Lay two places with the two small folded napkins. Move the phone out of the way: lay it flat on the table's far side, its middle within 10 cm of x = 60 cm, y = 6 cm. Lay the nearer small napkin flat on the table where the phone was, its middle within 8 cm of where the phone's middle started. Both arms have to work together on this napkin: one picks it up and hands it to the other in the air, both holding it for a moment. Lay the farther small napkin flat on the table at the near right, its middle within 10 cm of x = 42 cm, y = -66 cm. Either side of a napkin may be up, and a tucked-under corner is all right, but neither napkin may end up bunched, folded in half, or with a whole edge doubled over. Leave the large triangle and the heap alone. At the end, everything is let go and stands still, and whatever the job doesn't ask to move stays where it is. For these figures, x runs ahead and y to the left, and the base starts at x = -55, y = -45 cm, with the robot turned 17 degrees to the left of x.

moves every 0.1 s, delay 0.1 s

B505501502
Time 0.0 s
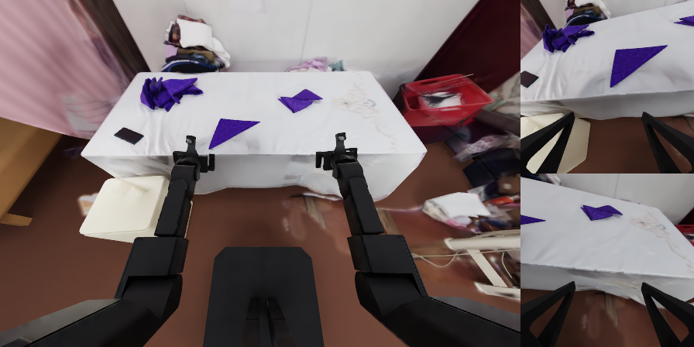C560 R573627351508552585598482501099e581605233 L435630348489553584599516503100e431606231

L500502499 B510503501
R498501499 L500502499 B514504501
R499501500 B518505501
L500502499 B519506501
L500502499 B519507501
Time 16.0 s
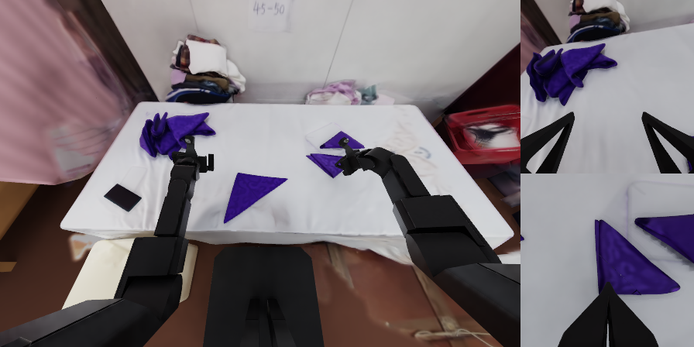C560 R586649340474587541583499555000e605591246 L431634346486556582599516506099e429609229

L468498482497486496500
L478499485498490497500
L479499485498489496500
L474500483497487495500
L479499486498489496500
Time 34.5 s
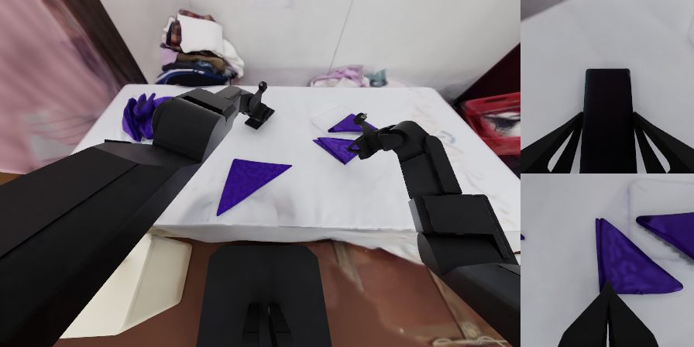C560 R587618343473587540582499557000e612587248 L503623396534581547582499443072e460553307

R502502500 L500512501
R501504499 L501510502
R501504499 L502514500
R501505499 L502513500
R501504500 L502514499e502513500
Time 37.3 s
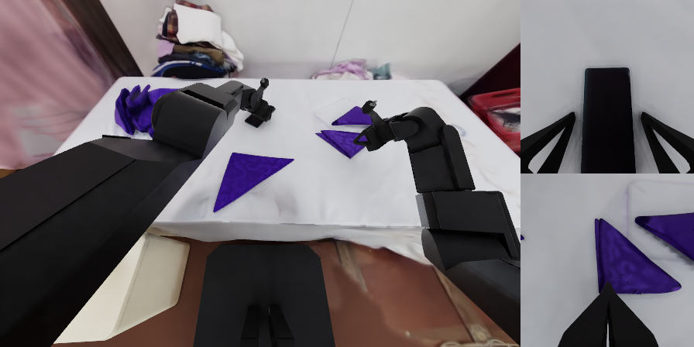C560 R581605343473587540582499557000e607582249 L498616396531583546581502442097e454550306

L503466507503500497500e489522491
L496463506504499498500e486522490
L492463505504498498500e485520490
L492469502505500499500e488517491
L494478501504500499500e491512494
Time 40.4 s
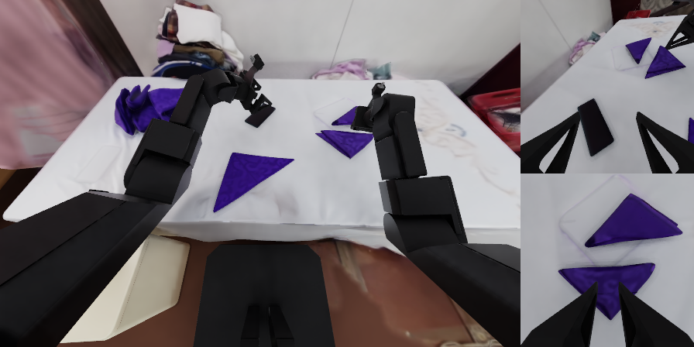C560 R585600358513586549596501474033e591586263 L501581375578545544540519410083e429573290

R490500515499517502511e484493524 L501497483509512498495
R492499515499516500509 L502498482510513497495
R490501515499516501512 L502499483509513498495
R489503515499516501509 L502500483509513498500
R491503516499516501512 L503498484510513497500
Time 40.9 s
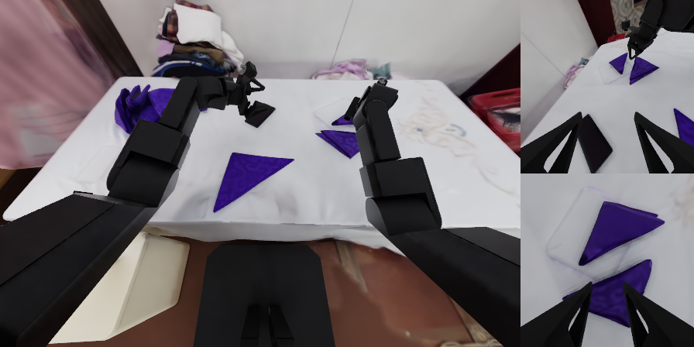C560 R585600364528586543581503442050e582584273 L501579367590530532521533408076e422572288

R492502516499516501509 L503496484510513497500
R493502516499517501512 L502498484510513498495
R493502515500518501508 L502496484510513498495
R493504514499518502512 L503494485511513498495
R494505513499517502509 L503492486512513498500
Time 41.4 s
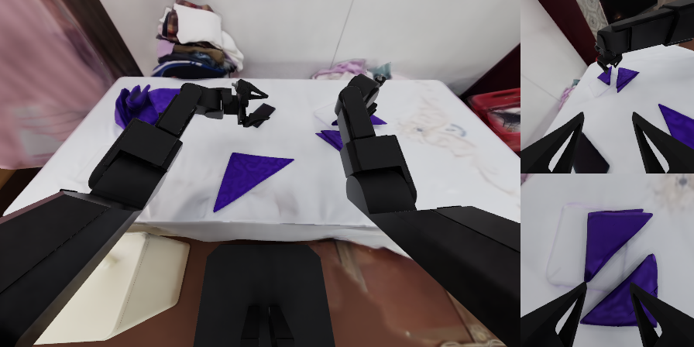C560 R584601371540585533558504418068e570577286 L502579357598517513504547412070e416568288

R495507516499516502511 L503494485511513498500
R493510518498515502507 L503495486510513498500
R490510511497508503500 L502496492506508500500
R489511507496501503500 L502497498504503501500
R495514506 L501495499504503500500
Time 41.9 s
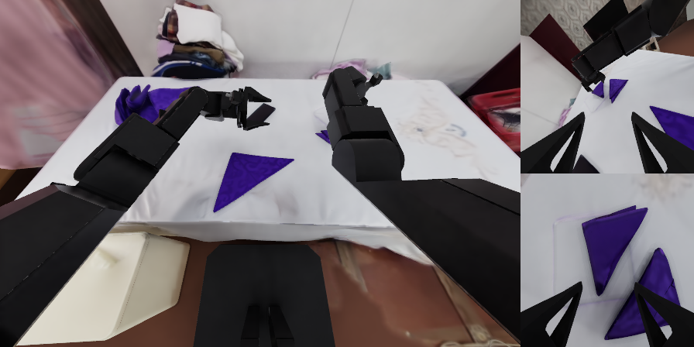C560 R585604378547585524540505408077e561567297 L503578350600510499493558419069e413565290

R494513507498499502500 L501497498503503501500
R491504509 L501497500503502502500
R490503508 L500496501503502501500
R491505507 L500495500503502501500
R491505506 L500496501503502502500
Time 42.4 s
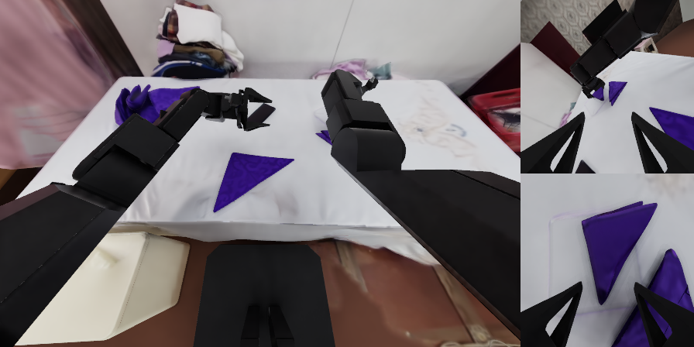C560 R586608381547585524540504408077e560563299 L504579349600509496491560420069e413564290

R491505506 L500495500503502501500
R491504505 L501495501503502501500
R491502503 L500496502
R491500502 L500496502
R492499502 L500496503
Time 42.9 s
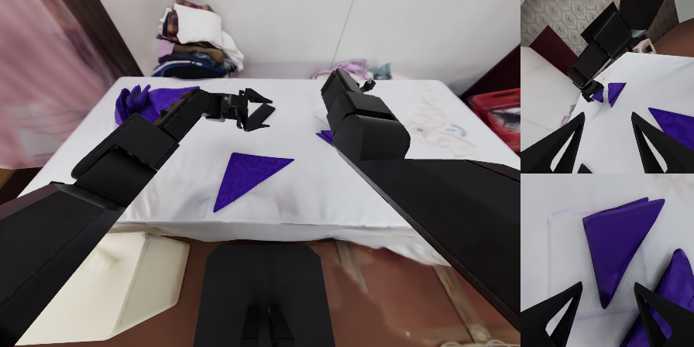C560 R586610382546585523540504408077e560560301 L504579348599508494490561422069e413564290

R492498502 L500496503
R492498502 L500496502
R493498502e499494503 L500498502
R496497502
R505494501500500497500
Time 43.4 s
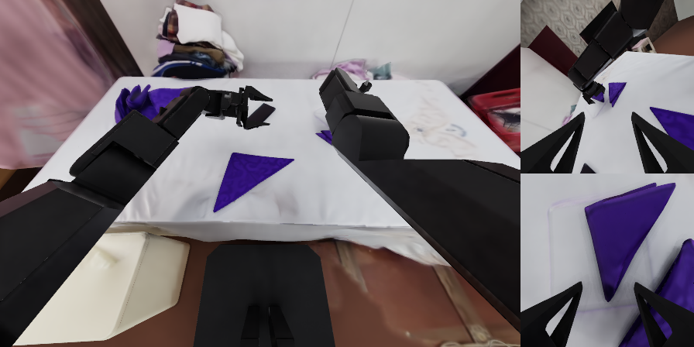C560 R582610383544587524541505409077e559559301 L504578349599509493489563423069e413563291

R504497500
R502499499
hold
hold
hold
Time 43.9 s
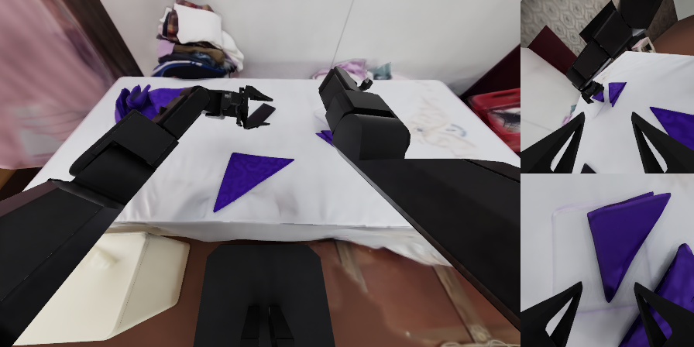C560 R582609383544587524540505409077e559559302 L504577349599510493489563423069e413563291

hold
hold
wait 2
R501503501
R502505503
R502505503
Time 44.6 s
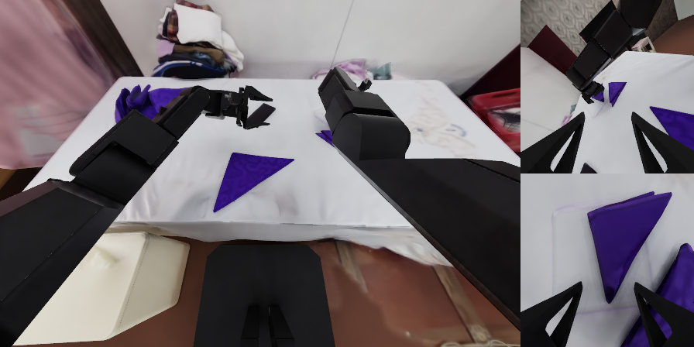C560 R583611384545586525541504409077e560556303 L504578349599510493489563423068e413563291

R503503503
R505504502499502501500e509469512
R505500501498503501500e509473511
R509497498496500498500
R505505502e503503500 L500498499
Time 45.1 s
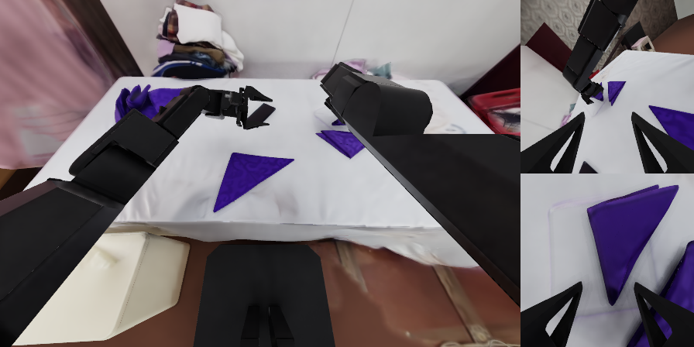C560 R582609386544587523539505408077e561547307 L504577349599511494488562422068e413563291

R505507499 L500501498
R503509496498502502500 L500501498
R504506501 L500500498
R504502505e502509501 L500498498
R503510502e502512499 L499498499
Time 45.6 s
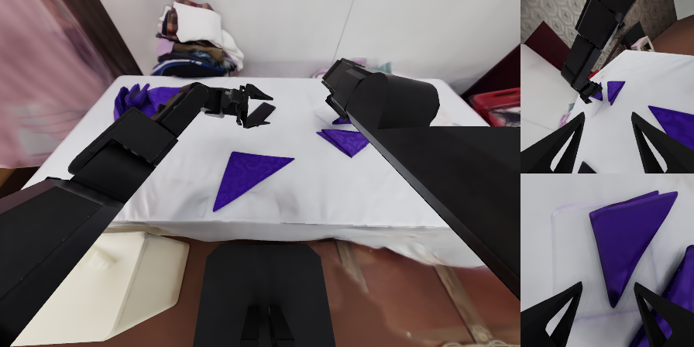C560 R588611390545587522539503408077e567547311 L509578353599511493487561422068e418564296

R504510500e502511499
R503511501e502510499
R506506501
R505509501e502510499 L500498499
R505506501
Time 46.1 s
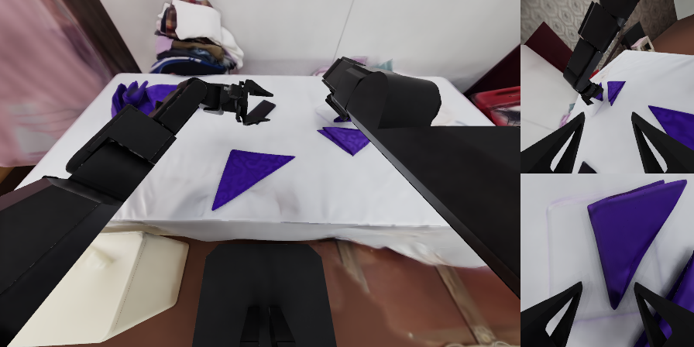C560 R586611389543587523540504408077e566546310 L507575352599511494488561422068e416563294

R505506501 L500498498
R505505500 L500497498
R505506500 L500495498
R505504500 L499495499
R504506499 L499494499
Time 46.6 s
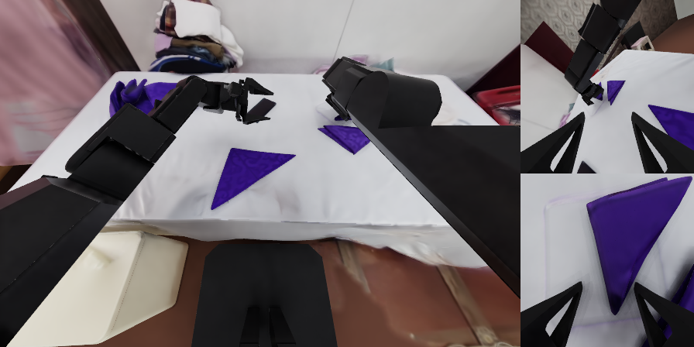C560 R591612388544586524541504409077e571547309 L512576350599511495489561422068e422564292

R504508499 L499494499
R503506500e502508499 L499494499
R504508501 L499497498
R504504501 L499498498
R504507501 L499496498
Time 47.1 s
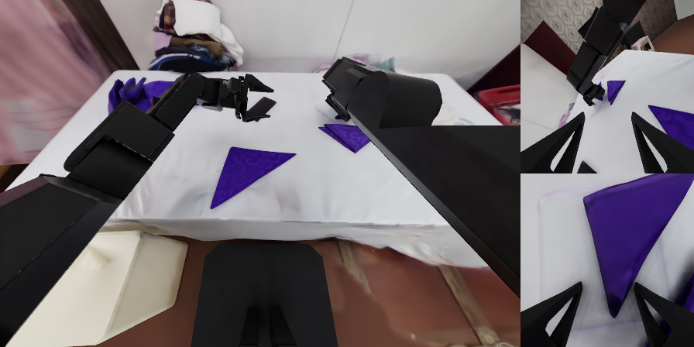C560 R588612387544587522539504408077e567546309 L509573351599511493488561422068e418563294

R504505500 L499498498
R500500500 L499496499
R500500500 L499496498
L500496499
L499495499
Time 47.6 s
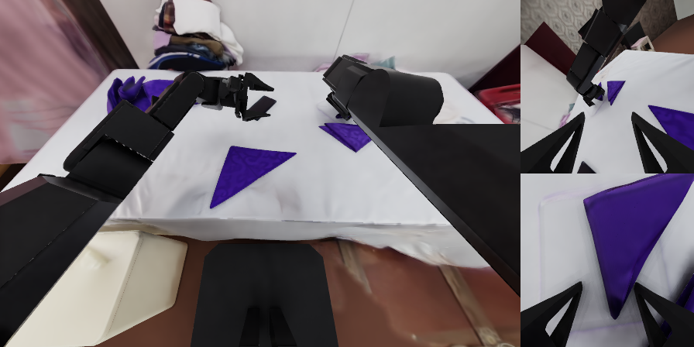C560 R589610387545587522539504408077e567546309 L509572351599511493488561422068e418563294

L499495498
R500500500 L499496498
R500500500500500500460 L500496499
R500501500500500500460
R501500501501499500460
R501500501500499500460
R501501498499500500473 L500502499
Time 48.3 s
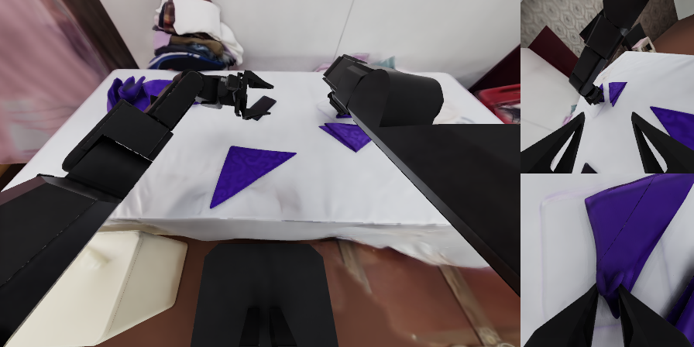C560 R588610388544587523539505408026e567546309 L509570351599509493489563423068e417563294

R501501498499500499475 L500502499
R501500499500500499475 L500502499
R500500499500500500475 L500502499
L500502499
R501501498
R500501498
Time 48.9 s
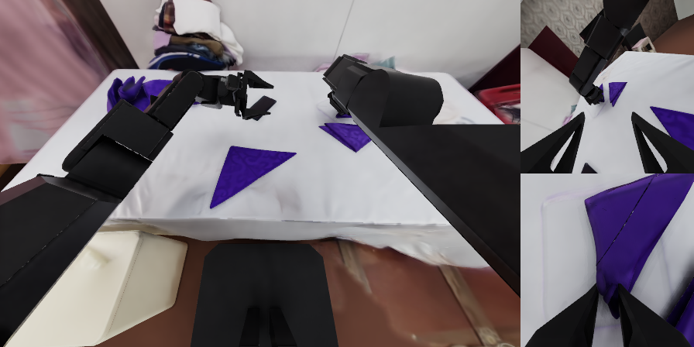C560 R588610388544587523539504408026e567546309 L509570351599509493489563423068e417563294

hold
Re501496501
Re501494502
R507497500499498494490
R501502498
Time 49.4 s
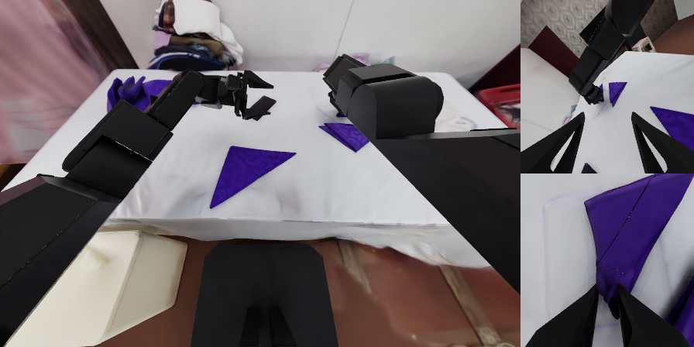C560 R590610388547585523539504408026e568545309 L509570351599509493489563423068e417563294

R497500498e499500500
R499498500e500502499
R491503500501502506490
R496498501
R498498501
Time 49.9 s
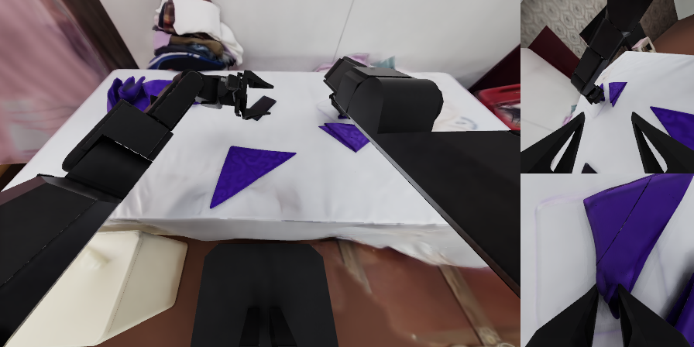C560 R590611387545587522538504407026e568546309 L509570351599509493489563423068e417563294

R499498501
R499499501
R498499501
R498499500
R498499500
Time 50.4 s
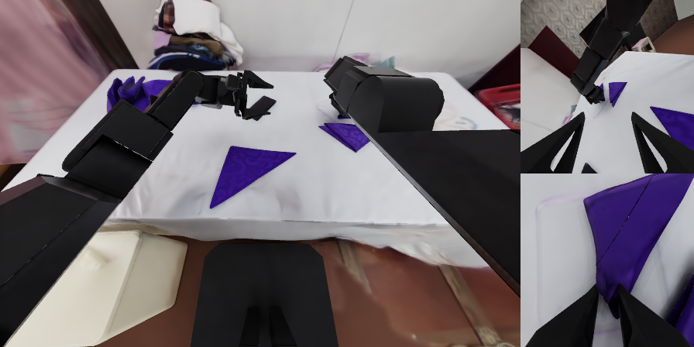C560 R590611387545586522538504408026e568546309 L509570351599509493489563423068e417563294

R498499500
R500496501e500499500
R503490502499499500490e501501499
R506482502e502505498
R498479502500502507490e504505497
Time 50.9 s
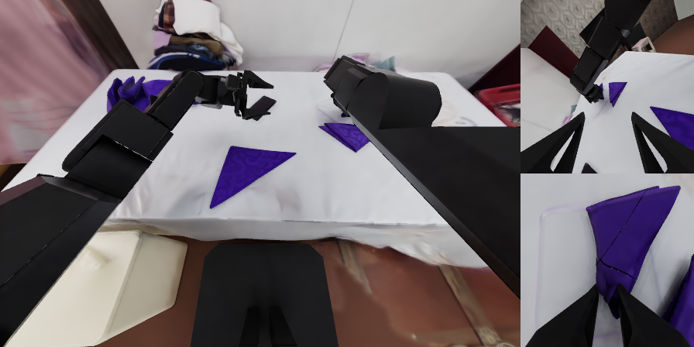C560 R589609386541589519539502408026e568548309 L509570351599510493489563423068e417562294

R512464505503500495490e506509496
R504466503504501499490e508509496
R510465504504498492490e506512495
R502474502504500498490e506509497
R504481501503501498490e505505498
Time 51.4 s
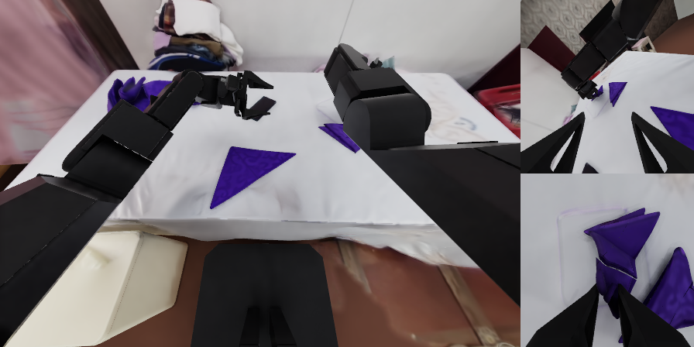C560 R587596387542588522539504408025e568551307 L509570351599510493489563423068e417563294

R507492500e505504499
R506499498
R505501498
R505501498
R505501498
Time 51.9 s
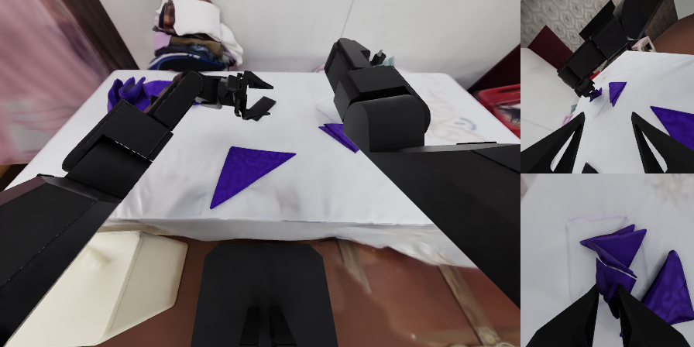C560 R588593388544587523540504408025e568552307 L509571351599510493489563423068e417563294

R505501498
R505500498
R505499499
R504499499
R501498500
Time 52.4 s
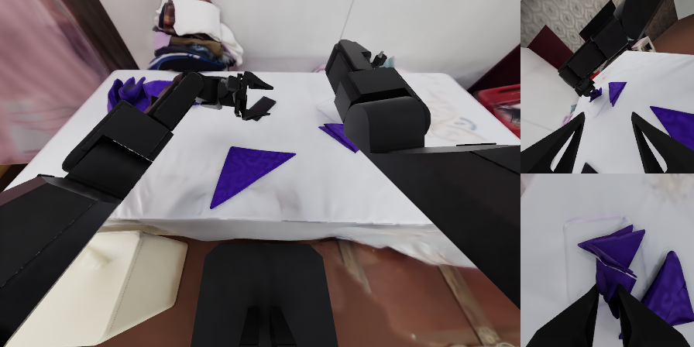C560 R589594387544587523539504408025e569552307 L509571351599510493489563423068e417563294

hold
hold
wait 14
R512485499499497500490
R523471498497494500490
R543455500499493495490
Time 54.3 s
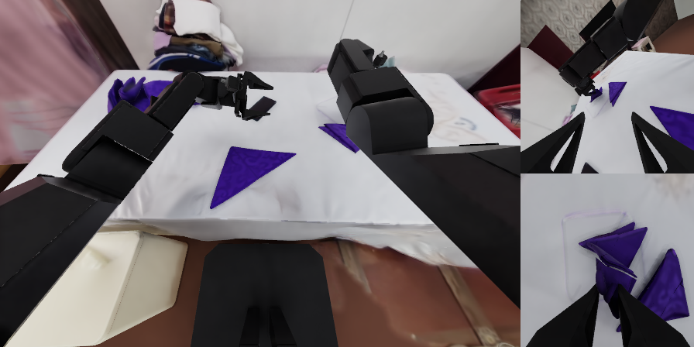C560 R591590387540589521543502410025e573551306 L509571351599510493489563423068e417563294

R544451499499493496490
R542449499499492497490
R540445500499491498490
R538453497501494497490
R535465493502496497490 L501498500
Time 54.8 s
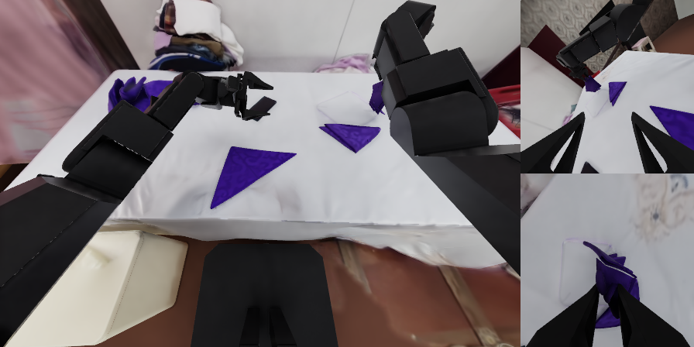C560 R612570384539590521555496416025e592545302 L509571351599510493489563423068e417563294

R530477490500496498490 L501498500
R532475491499498490490
R523480492502498497490
R520488488501497499490
R526491483500496498490
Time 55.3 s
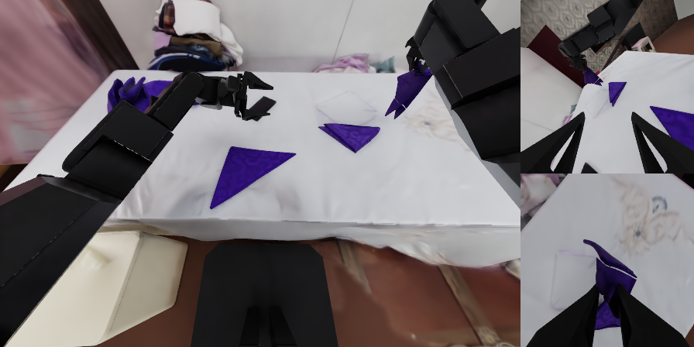C560 R624565378537590522559496419025e608535295 L509571351599510493489563423068e417563294

R527491486501499497490
R521495487501498499490
R520500485500496500490
R525500482500497500490e524492478
R524497485e520486482
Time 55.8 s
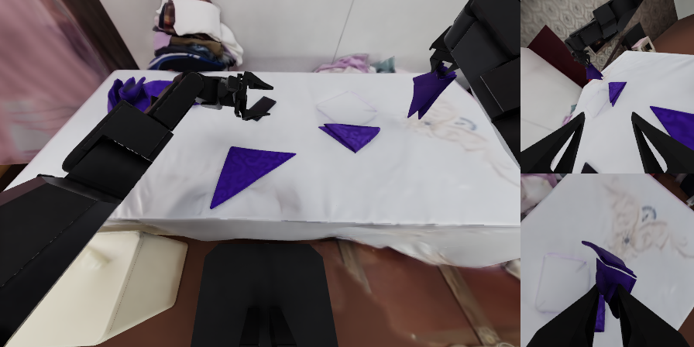C560 R637564370536590524562496422025e619533286 L509571351599510493489563423068e417563294

R526491485500499496490
R522489487501496499490
R525492484501497500490
R523496486
R523499485500499500490e514488482
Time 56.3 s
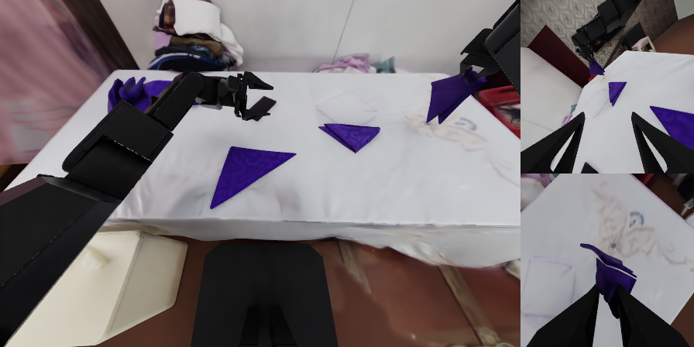C560 R652561361540589524562493422025e628529276 L509571351599510493489563423068e417563294

R523498485500497501490e516486480
R534491479500498497490
R525488486
R520492487501499500490
R521495487501497500490
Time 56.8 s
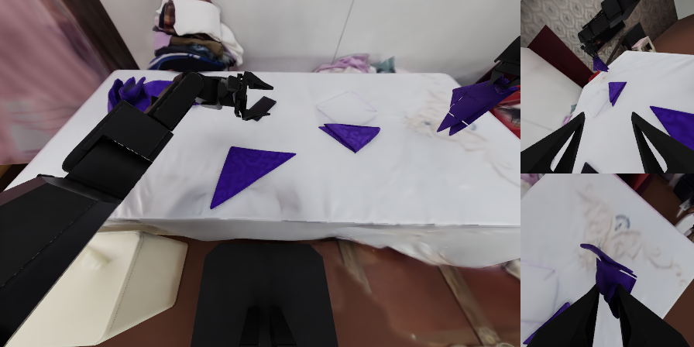C560 R663561353538589525565493425025e635526267 L509571351599510493488563423068e417563294

R529497482501498500490e512488479
R525498483e509487483
R526494483499500498490
R526492486
R531494481500499500490
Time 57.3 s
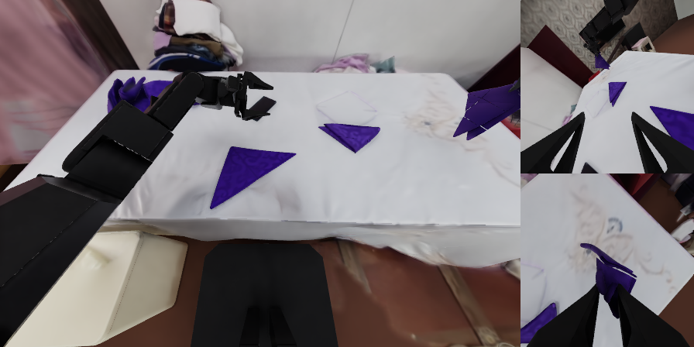C560 R674561346536589526569493428025e639522259 L509571351599510493489563423068e417563294

R527494483
R526495483
R526496485501498500490
R533495480
R528495482
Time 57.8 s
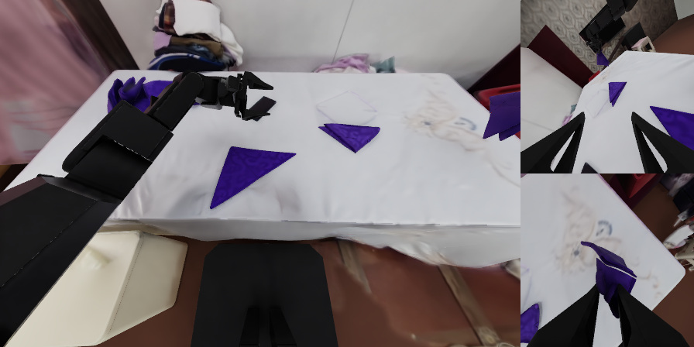C560 R687560338537589527572491431025e641520253 L509571351599510493489563423068e417563294

R525500484501501501490
R525504485
R533505478501500501490
R527504480
R524510480500502501490
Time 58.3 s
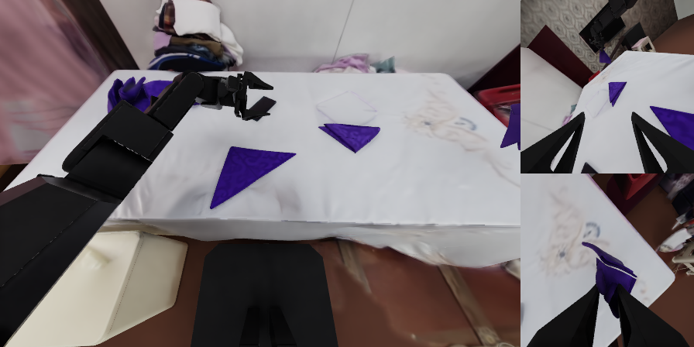C560 R700562329536589527572492431025e643519249 L509571351599510493489563423068e417563294

R522516483500498500490
R526521478
R521513480
R499510481
R478511484501500501490
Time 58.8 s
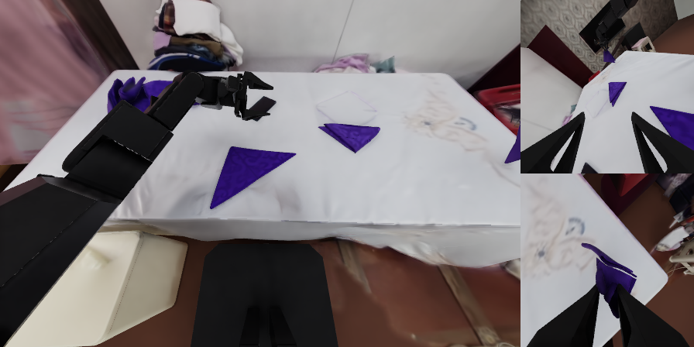C560 R707569321535589528571494430025e644519244 L509571351599510493489563423068e417563294

R470510487499495499490
R465507493500495499490
R461507495501496500490
R460508493500495499490
R463512493500496499490
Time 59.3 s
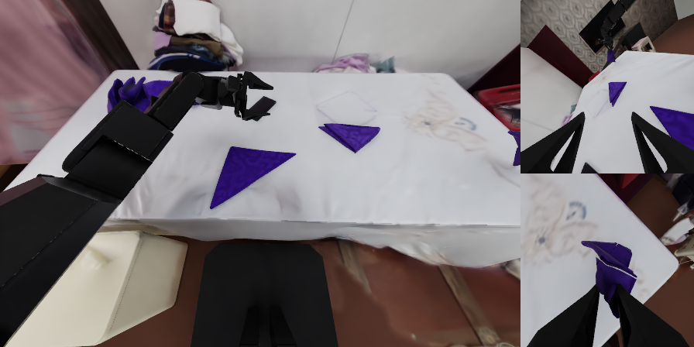C560 R693574314536589530572494431024e646515232 L509571351599510493489563423068e417563294

R463517492500496501490
R464522491500496501490
R468523490
R469524489500497501490
R469525490
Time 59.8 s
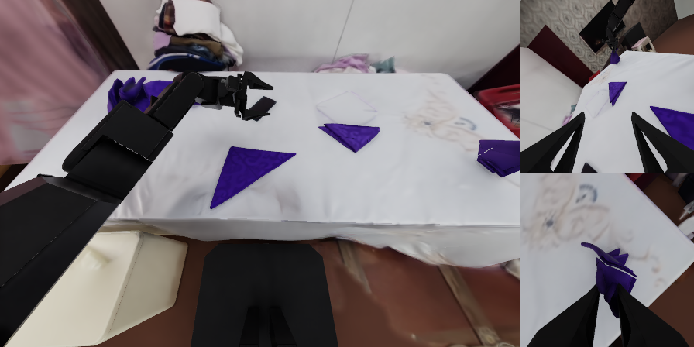C560 R678584311534587534573498432024e646511227 L509571351599510493489563423068e417563294

R470526488499498501490
R468526489501498502490
R469525488
R471524487500498501490
R469525489
